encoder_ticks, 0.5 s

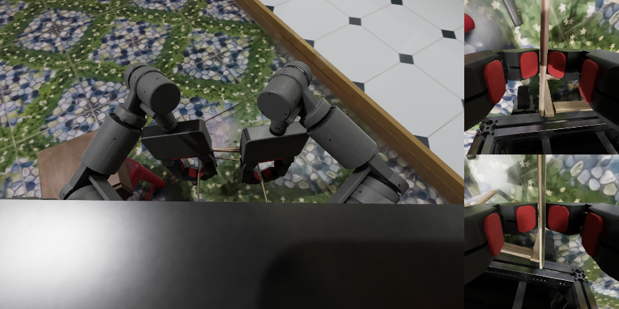R joints 138 -115 45 62 28 -113 -134, 404 -107 -115, -13 3 -99, 20 -98 -6, 2. L joints -109 -115 127 -86 -6 116 -49, 418 118 -131, -12 -16 -98, 2 -99 16, 2. Torso joints 104. Base. Camera 137 -2 653, 43 0 -90, 1 -100 1
3620,737,2563,2755,2367,757,522,2,803,744,3494,1064,1985,3366,1494,2,104,0,0,2048

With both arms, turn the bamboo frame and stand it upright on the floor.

3614,739,2562,2752,2364,764,518,0,801,766,3516,1065,1956,3350,1472,0,104,0,0,2048
